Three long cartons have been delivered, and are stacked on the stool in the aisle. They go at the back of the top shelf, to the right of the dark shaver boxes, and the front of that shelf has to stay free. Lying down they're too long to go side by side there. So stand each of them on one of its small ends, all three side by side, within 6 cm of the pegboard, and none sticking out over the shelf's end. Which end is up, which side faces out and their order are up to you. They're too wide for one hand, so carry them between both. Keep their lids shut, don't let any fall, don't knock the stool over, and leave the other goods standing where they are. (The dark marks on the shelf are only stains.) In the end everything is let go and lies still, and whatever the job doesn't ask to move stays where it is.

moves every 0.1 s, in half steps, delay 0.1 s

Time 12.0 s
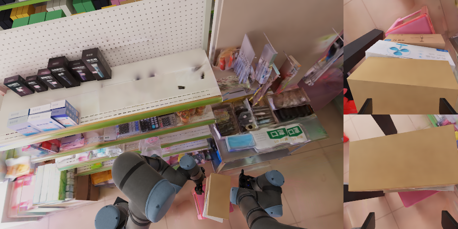C563 R569819276467594488522520595087 L518819287530592475522519596087

R499508504500496500500 L508508497498496500500
R499508504 L506508497
R499508504 L506508497
R498508502500496500500 L506506497498498498500
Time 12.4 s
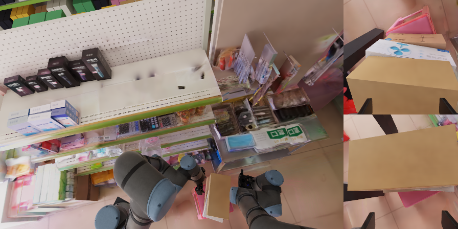C563 R569819276467594487521520596087 L518820286530592475521520596087

R498508502 L506506497
R498508502 L506506497498498498500
R500506502500496500500 L506508499
R500506502 L506508499498496500500
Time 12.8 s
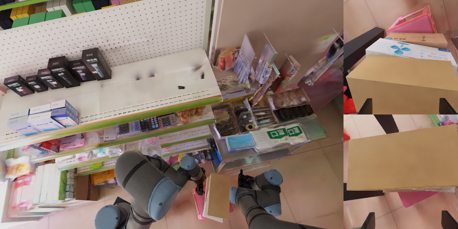C563 R569820276467594487520520596087 L519820286531592474520520596087

R500506502 L506508499
R498506502 L506506499
R498506502 L506504499
R498504502 L504502499
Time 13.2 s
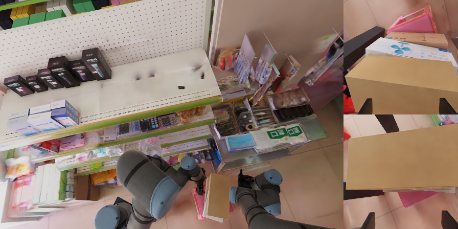C563 R569821276467594487519520596087 L519821286531591474519521596087

L504502499
hold
hold
hold
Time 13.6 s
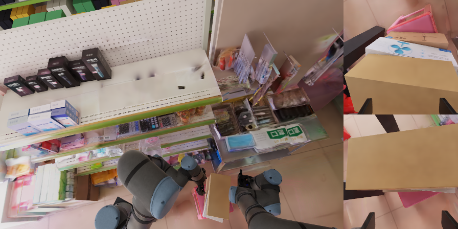C563 R569821276468594487519520596087 L520822286531591474519521596087

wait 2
R498512500 L500512500
R496524501 L502524500
R494534501 L504534498
R494542499 L506542497
R492546499 L506546497
R492548499 L506548497
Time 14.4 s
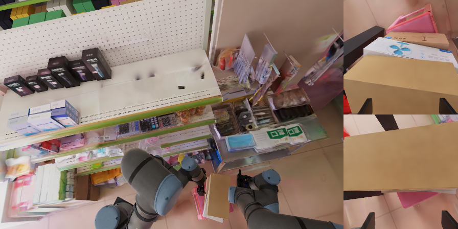C563 R568825277468594487519520596087 L520825285531591474519521596087

R492548499 L506548497
R492548499 L506548497
R492548499 L508548499
R492548501 L508548499
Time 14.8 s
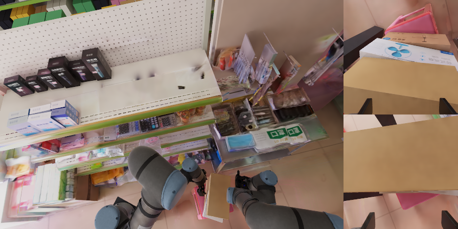C563 R567831277468594487519520596087 L521831285531591474519521596087

R490548501 L508548499
R490548501 L506548499
R490548501 L506548497
R492548499 L506548497
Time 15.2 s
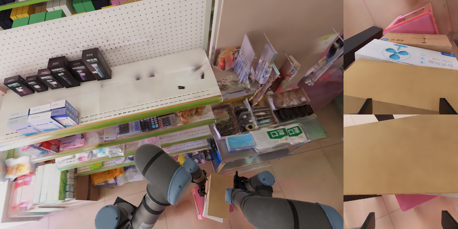C563 R566837277468594487519520596087 L522837285531591474519521596087

R492548499 L506550497
R492548499 L508548497
R488546502 L512548498
R484546502 L516546496
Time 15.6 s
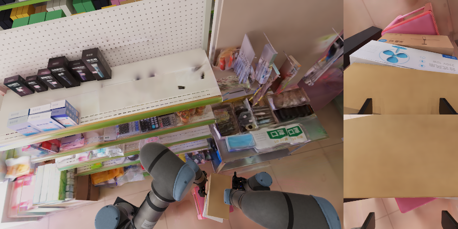C563 R565843277468594487519520596087 L523843285531591474519521596087

R480544503 L518546496
R478544503 L520544495
R480538503 L518538496
R482526502 L518526498
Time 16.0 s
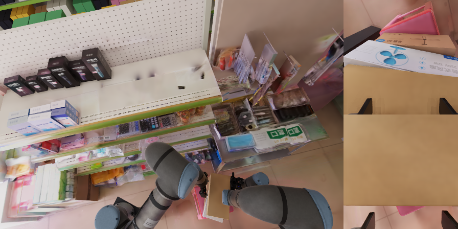C563 R563848277468594487519520596087 L525848284531591474519521596087

R482516502 L516516498
R484508502 L514510498
R484504502 L514504498
R486502502 L512502497
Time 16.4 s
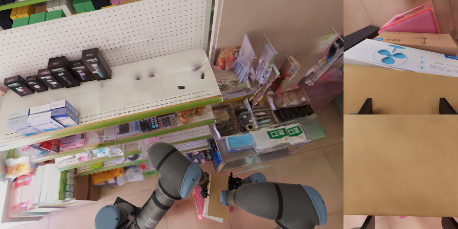C563 R561851278468594487519520596088 L527851284531591474519521596088

R486500502 L512500497
R488500502 L510500497
R490500501 L508500497
R488486503 L506488499
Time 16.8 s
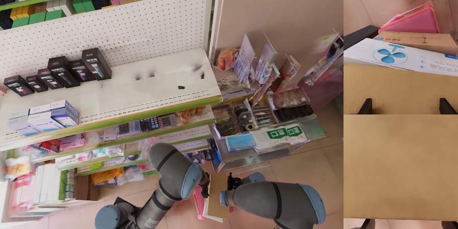C563 R561851278468594487519520596088 L528851284531592474518521596088

R487474506 L502474502502500498500
R485464506502498502500 L500464502
R483454510 L501454506
R481450512 L499448506503498496500
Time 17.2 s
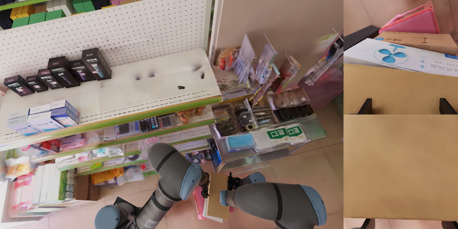C563 R560849278469594486519520596088 L527849284530592474518521596088

R481448512504498501500 L499448508
R480448515506498501500 L499446508505498495500
R478448515506496501500 L495446509506498497500
R478448517506496501500 L493446511508498497500
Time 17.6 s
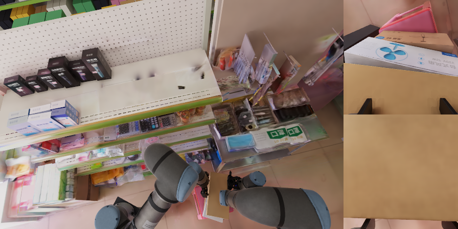C563 R559844279469594487518519596088 L526844285531592476517519597088

R476448517506496501500 L493446511508498497500
R476448517508496501500 L493448511508498497500
R474450517508496501500 L491448511508498497500
R478460515506498501500 L495460509506498497500
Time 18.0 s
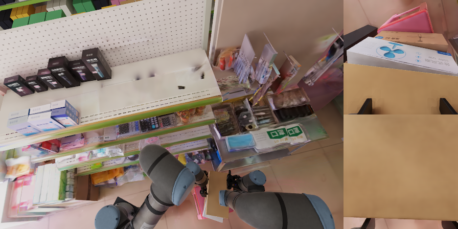C563 R558838280469595489517517597088 L525838286532592479516517597088

R481472510 L499470506
R485482508 L502480504
R487488506 L504486503
R489492505 L506490503
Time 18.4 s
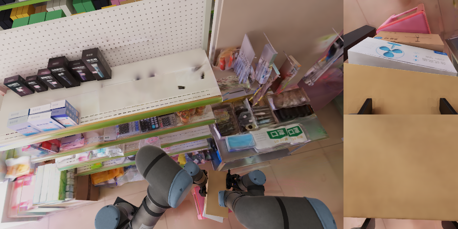C563 R557835281470595491516515598088 L524835286532593481516515598088

R491492505 L508492501
R490494503 L508492501
R490494503 L508492501
R490494503 L508492501
R490494503 L508492501
R490494503 L508492501
R490494503 L508492501
R490494503 L508492501
R490494503 L508492501
R490494503 L508492501
R487484508502498502500 L504482503
R483472512504498501500 L501472508503498496500
R480462515506496501500 L495462511505498495500
R476456517508496501500 L494454513507498495500
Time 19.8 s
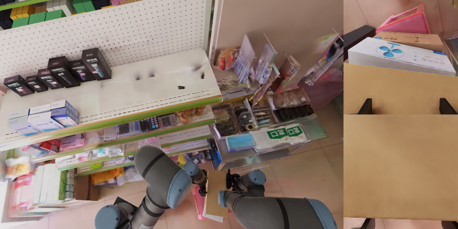C563 R557834282470595491516514598088 L523834287532593481515515598088

R474452519508496501500 L492452513510498497500
R472452520508496501500 L490450513510498497500
R472452520508496501500 L490448515510498497500
R474456517508496501500 L492452513508498497500
